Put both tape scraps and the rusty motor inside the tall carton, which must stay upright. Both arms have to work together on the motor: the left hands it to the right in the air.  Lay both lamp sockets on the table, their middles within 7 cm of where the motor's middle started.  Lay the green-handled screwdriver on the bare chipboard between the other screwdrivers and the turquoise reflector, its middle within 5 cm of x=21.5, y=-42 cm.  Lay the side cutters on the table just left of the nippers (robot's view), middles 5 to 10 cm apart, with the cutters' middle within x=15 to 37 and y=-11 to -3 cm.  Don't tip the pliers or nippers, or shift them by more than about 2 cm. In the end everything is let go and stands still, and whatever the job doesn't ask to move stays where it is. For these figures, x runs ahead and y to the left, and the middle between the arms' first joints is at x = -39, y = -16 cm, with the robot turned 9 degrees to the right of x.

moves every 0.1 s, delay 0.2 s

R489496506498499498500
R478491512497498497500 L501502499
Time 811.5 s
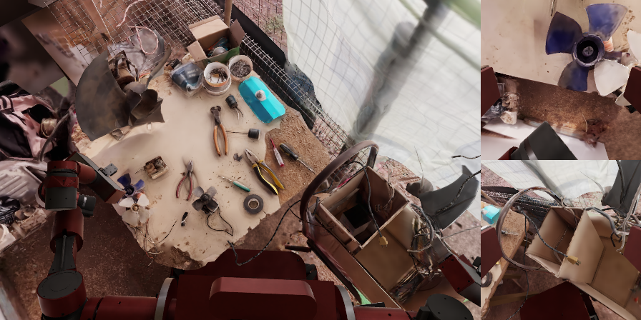C566 R633712283501563578583543464092e701688213 L405743336500598522575515435092e367739321

R465491519491494492500 L501502499
R452494525484490488500
R445496525482488486492
R439499523481486486492
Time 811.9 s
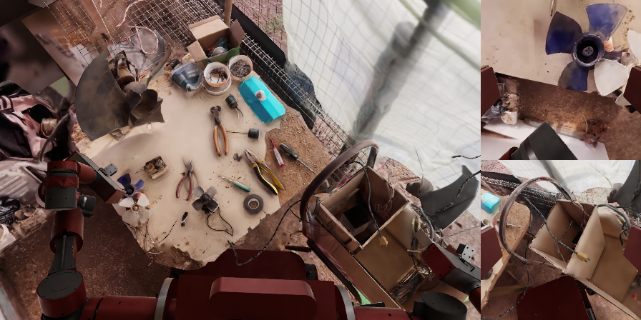C566 R620709290501573569589530467092e688657209 L405743336500598522575515435092e367739321

R436501518482484488490
R434501513484483490491
R432502508485483493490
R431504505487482495492
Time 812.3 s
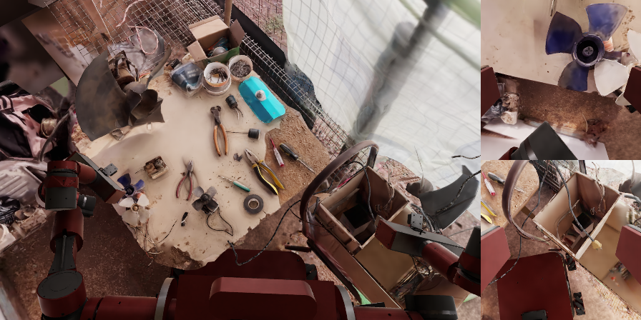C566 R594709299502588548599506484077e659615234 L405743336500598522575515435092e367739321

R432504502489482496490
R431504499489482497491
R431505497490482499500
R431506496491482501500
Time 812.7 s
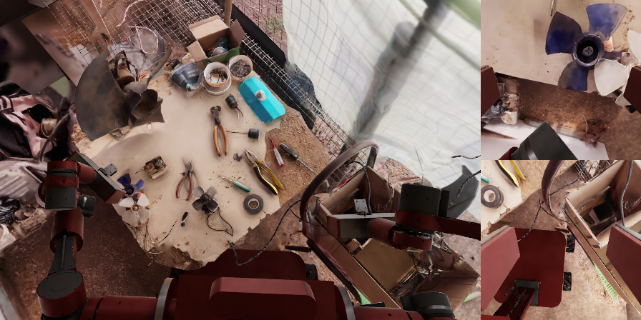C566 R565710301497595531599500511063e637608260 L405743336500598522575515435092e367739321

R432507494492482501500
R433507493493482501500
R433508493494482502500
R431509492494482503500
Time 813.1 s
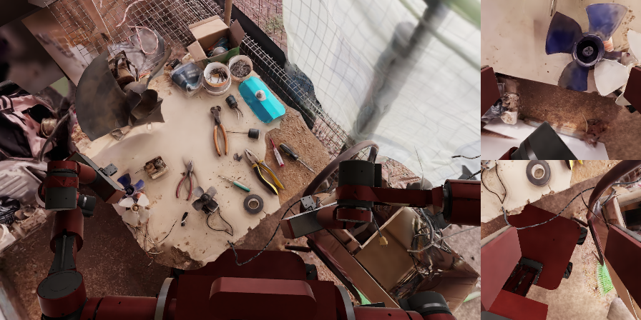C566 R536713300489598517592504538062e617611280 L405743336500598522575515435092e367739321

R431509492495482504500
R431510493496481505500
R434513494497481505500
R432515493497481505500
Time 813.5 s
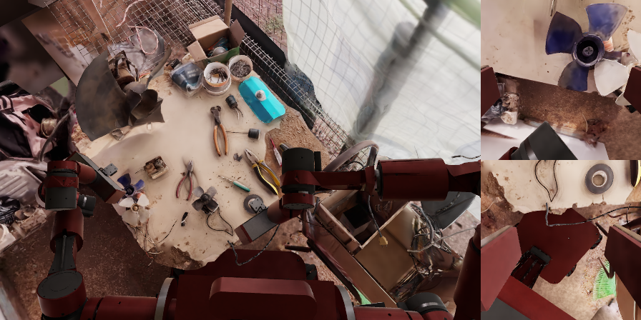C566 R507716297480598505578512562062e596621295 L405743336500598522575515435092e367739321

R434518495499480505500
R435522496500480505500
R439530502501479504500
R445537508503478504500
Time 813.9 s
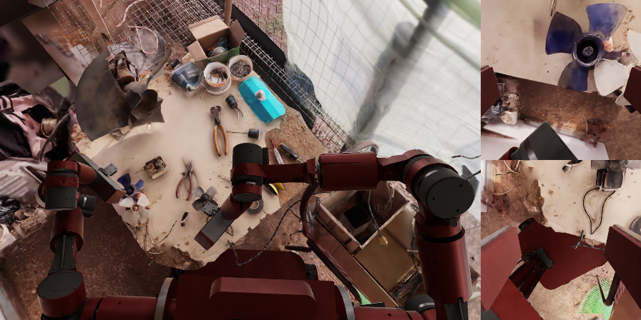C566 R479724297473596496554518582062e576637304 L405743336500598522575515435092e367739321

R458545517505480502500
R471553524507482500500
R484555527507486499500
R493554527507489498500
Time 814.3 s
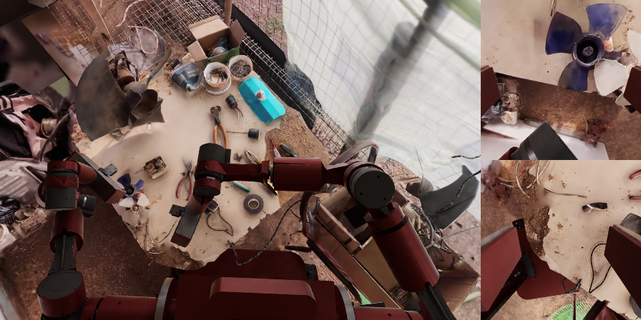C566 R462743304473596495525512596062e559656308 L405743336500598522575515435092e367739321

R493546519505492498500
R491537514503496499500
R490526509
R491519505
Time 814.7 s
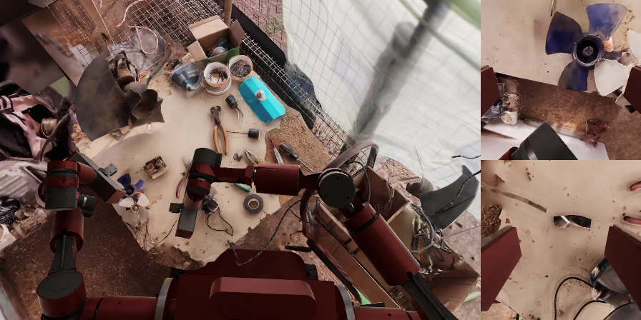C566 R459764314477597499513504599062e552670309 L405743336500598522575515435092e367739321

R494510502
R498502501
R499499501
R498499502
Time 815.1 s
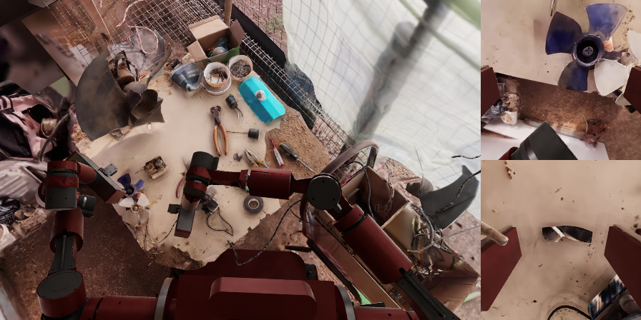C566 R457769314477597499513504599062e549675309 L405743336500598522575515435092e367739321

R498499502
R498499502
hold
hold
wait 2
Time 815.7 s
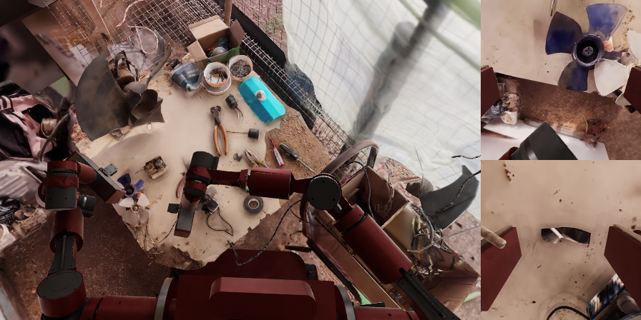C566 R457769315476597499513504599062e549676309 L405743336500598522575515435092e367739321

R498508501
R496515502500499499500
R497515500
R498513499
R499510500
R499506500
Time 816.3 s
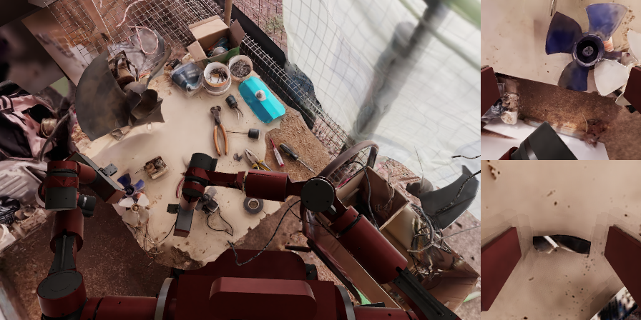C566 R456774316477597499512504599062e547679308 L405743336500598522575515435092e367739321

R500502500
hold
hold
hold
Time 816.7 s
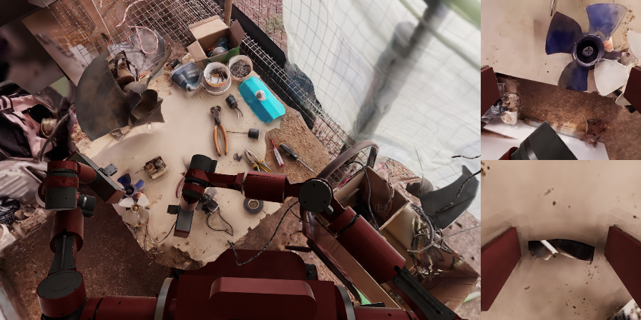C566 R456776316477597499512504599062e547681308 L405743336500598522575515435092e367739321

R499501500
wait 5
R500501500
R500502500
hold
hold
hold
hold
R500500500
R500499500
R500499500500500500460
R500500500500500500460
R500500499500500500460
R500500500500500500460
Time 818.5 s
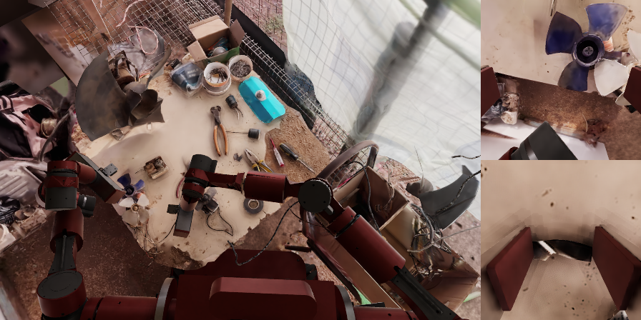C566 R456776316477597499513504599040e547681308 L405743336500598522575515435092e367739321

R500500500500500500460
R501500499500500500460
R501499500500500500482
R500498500
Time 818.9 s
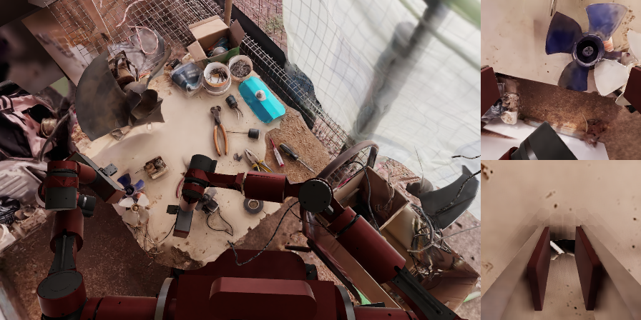C566 R455776315477597499512504599000e547681308 L405743336500598522575515435092e367739321

hold
hold
R501498500500500500540
R501496500500500500540
R500497502500500500540
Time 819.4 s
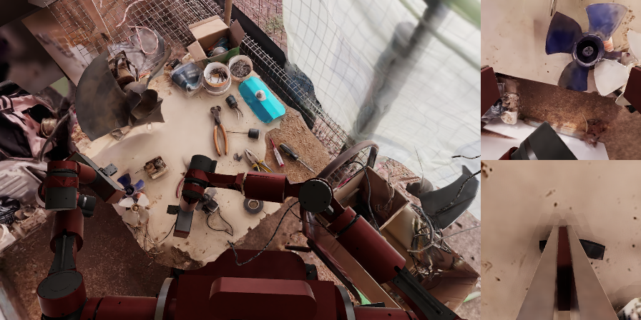C566 R456775315477597499512504599030e547680308 L405743336500598522575515435092e367739321

R500498503500500501521
R499500503500499501505
R499502504
R499503502
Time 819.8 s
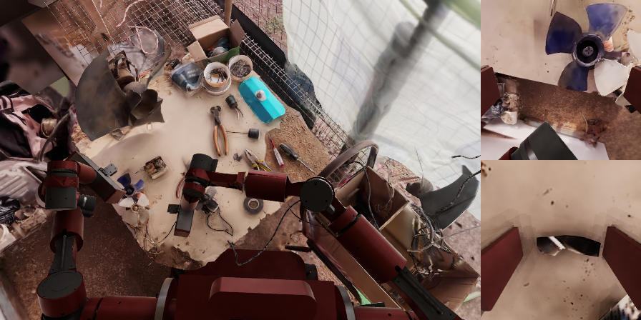C566 R456775317476597499511503599060e547680309 L405743336500598522575515435092e367739321

R499503500
R500503500
R500502500
hold
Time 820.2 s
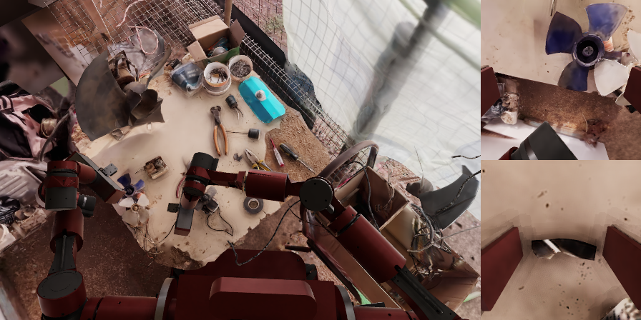C566 R456776317476597499511504599060e547681309 L405743336500598522575515435092e367739321

hold
hold
hold
R500501500
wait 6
R500501500500501501500
hold
hold
hold
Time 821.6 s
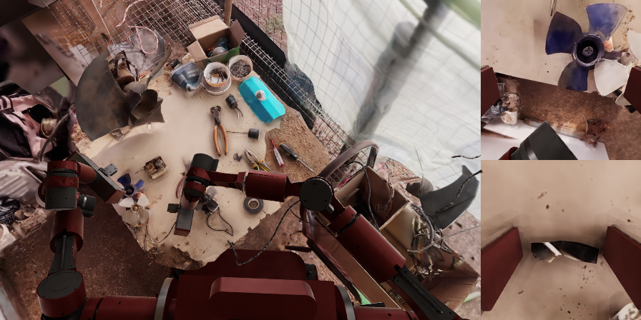C566 R455776317475597499512504599060e547681309 L405743336500598522575515435092e367739321

hold
R500500500500500500482
R500500500500500500482
R500500500500500500495
hold
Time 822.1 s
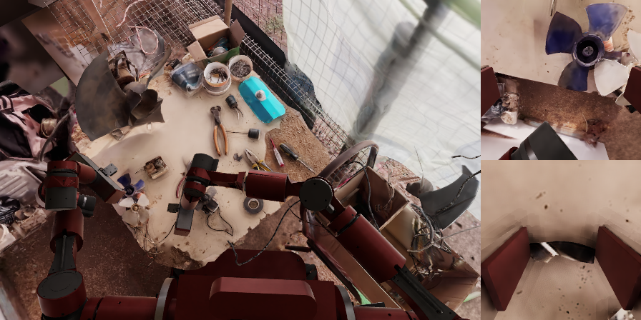C566 R455776317475597500512504599046e547681309 L405743336500598522575515435092e367739321

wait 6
R500500497
R500500495
R499500495
R499500496
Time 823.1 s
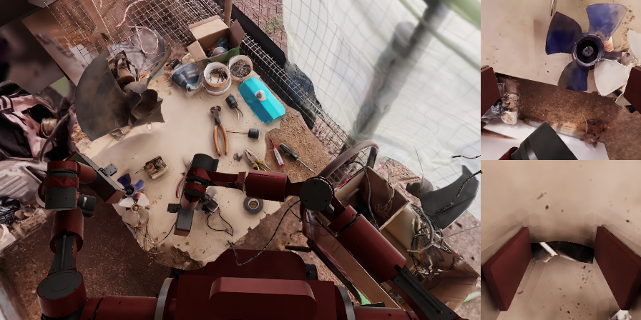C566 R455776317475597500512504599046e547681309 L405743336500598522575515435092e367739321

R500500496
R500500496
R500500496
R500500497
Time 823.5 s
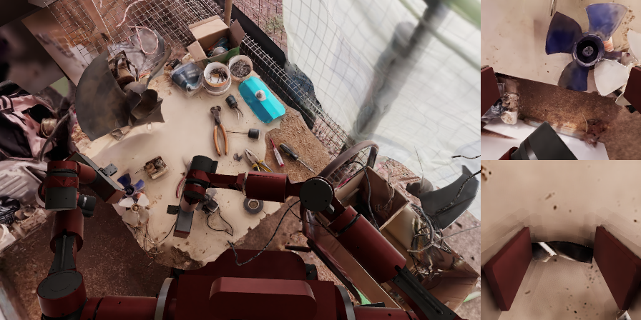C566 R455776315475597500512504599045e547681309 L405743336500598522575515435092e367739321

R500500497
R500500497
R500500497
R500500497
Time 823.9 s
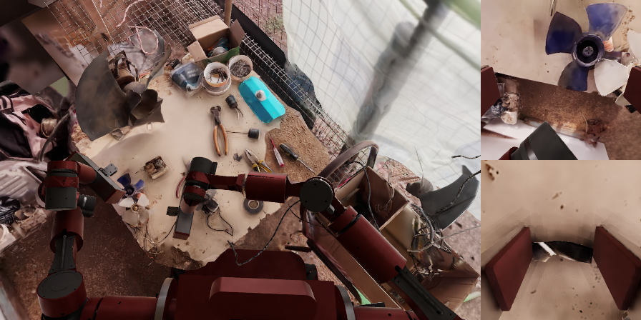C566 R455776314475597500512504599044e547680309 L405743336500598522575515435092e367739321

R500500497e502504502
R500500497e502504502
R500500498500500500514
R500500500500500500514
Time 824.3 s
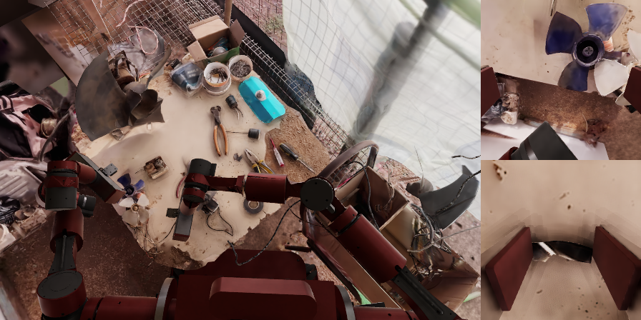C566 R455776313475597499512504599044e547681309 L405743336500598522575515435092e367739321

R499499500500505498500
R499499499500509496500
R498500499500508497500
R499501499500504498500
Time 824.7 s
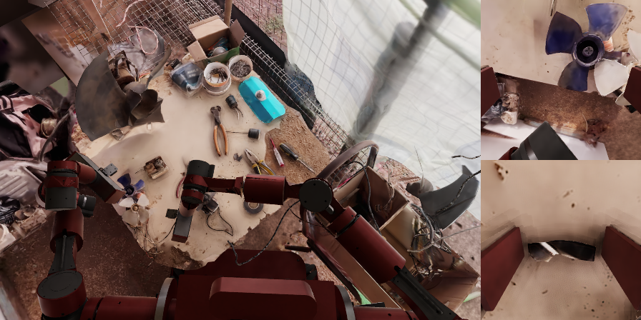C566 R455776312478598501519504598058e546681308 L405743336500598522575515435092e367739321

R500502499
hold
hold
hold
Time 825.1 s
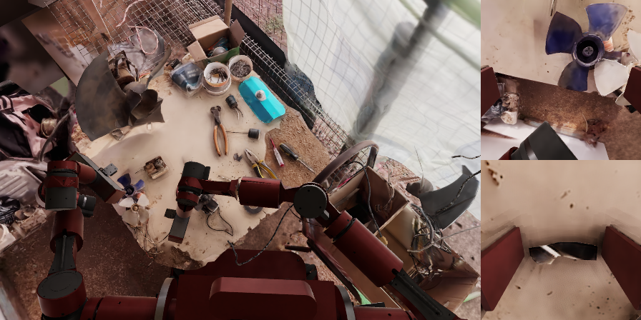C566 R455776312480598502523503597058e544681306 L405743336500598522575515435092e367739321

hold
R500500500500500500485
R500500500500500500485
R500500500500500500495
R500500500500500500495
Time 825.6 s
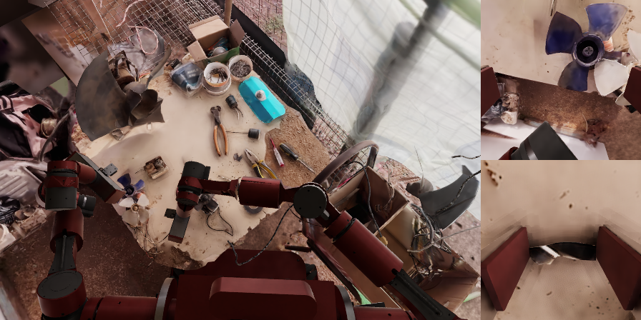C566 R455776312480598502523503597048e544681306 L405743336500598522575515435092e367739321

R500500500500500500495
R500500500500500500505
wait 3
R505495503500500500507
R510490506
R507481504
R503473502
R515473494496499500500
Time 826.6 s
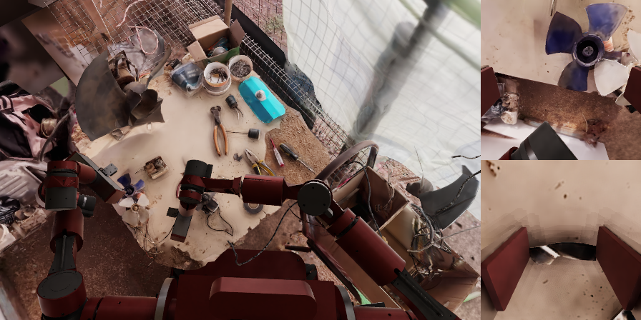C566 R457771313480598502522503597048e548676308 L405743336500598522575515435092e367739321

R528475486492498500500
R538480481490497500500
R544484478489496500500
R537489483491497500500
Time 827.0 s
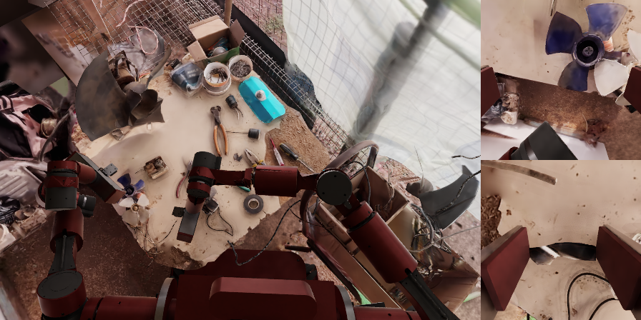C566 R467762306480598491519513597049e556670312 L405743336500598522575515435092e367739321

R528492488493498500500
R518495492495499500500
R509497497
R504499499
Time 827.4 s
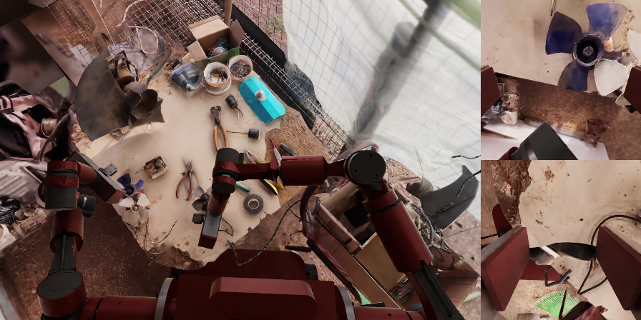C566 R480758300480596480516524596049e568667319 L405743336500598522575515435092e367739321

hold
hold
hold
R507498496498499500500
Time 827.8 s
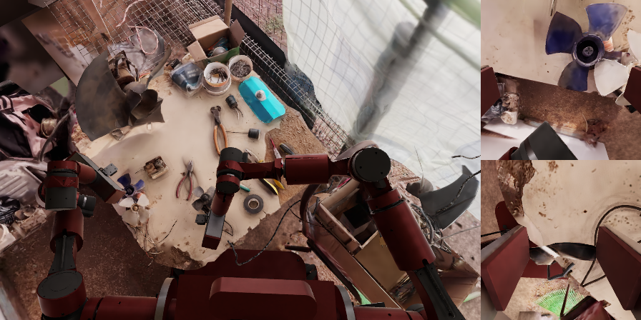C566 R481758299481596479515524596049e572667320 L405743336500598522575515435092e367739321

R514496492496498500500
R530493486493498500500
R545491481491497499500
R556489483491497498500
R562488484491498497500
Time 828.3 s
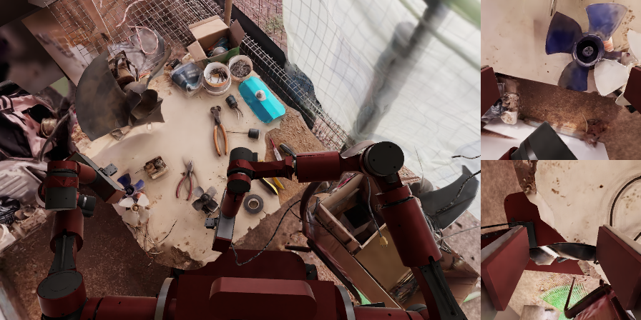C566 R493755293482593469512533594049e582666323 L405743336500598522575515435092e367739321

R565488489494498496500
R565489494496499495500
R566490502500500492500
R566490508504500491500
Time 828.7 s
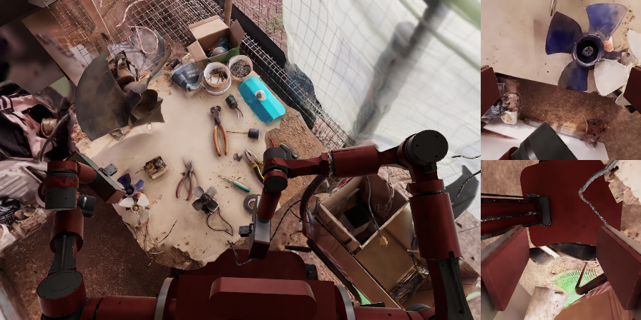C566 R520750285488590459511543590049e602663326 L405743336500598522575515435092e367739321

R565490515507500489500
R563491522510501488500
R562492526513501489500
R562492531515502488500
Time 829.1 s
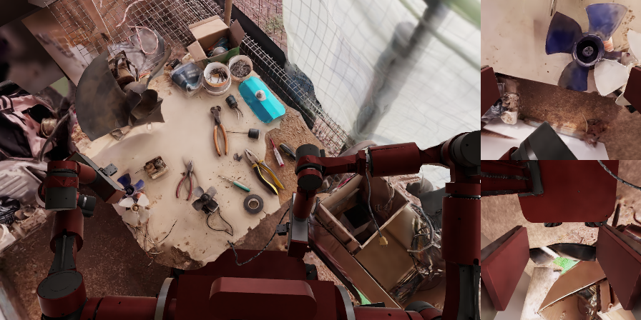C566 R549746290504594467518532593049e619652320 L405743336500598522575515435092e367739321

R558493534515502489500
R558494537516501490500
R556496538516501491500
R555497539516501492500
